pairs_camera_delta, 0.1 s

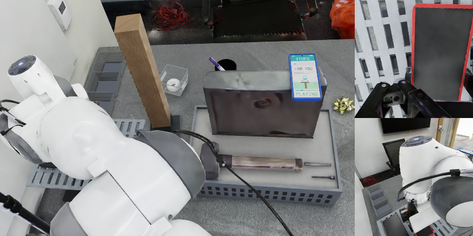R -287 76 1017, 16 57 81, -94 -15 29, 71. Camera 1066, -16 -56 -81

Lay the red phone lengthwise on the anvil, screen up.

position x=+19 y=-7 z=-12 rotation rx=+0.7 ry=+2.5 rz=+3.7 grip=-15
